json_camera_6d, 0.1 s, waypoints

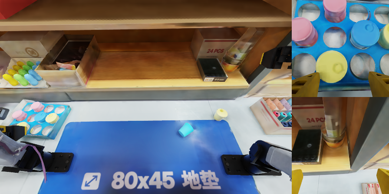R 451 -130 410, 3 -31 95, 100 2 -2, 93. L -535 133 508, 10 -3 99, 99 0 -10, 61. Camera 555, -1 -60 -80
{"right": {"position": [0.451, -0.130, 0.410], "rotation": [0.010, -0.949, -0.315, 1.000, 0.019, -0.024], "gripper": 0.093}, "left": {"position": [-0.535, 0.133, 0.508], "rotation": [-0.004, -0.999, -0.033, 0.995, -0.001, -0.102], "gripper": 0.061}}

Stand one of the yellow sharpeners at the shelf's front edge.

{"right": {"position": [0.451, -0.130, 0.410], "rotation": [0.010, -0.949, -0.315, 1.000, 0.019, -0.024], "gripper": 0.093}, "left": {"position": [-0.556, 0.123, 0.526], "rotation": [0.012, -0.999, -0.049, 1.000, 0.013, -0.010], "gripper": 0.060}}
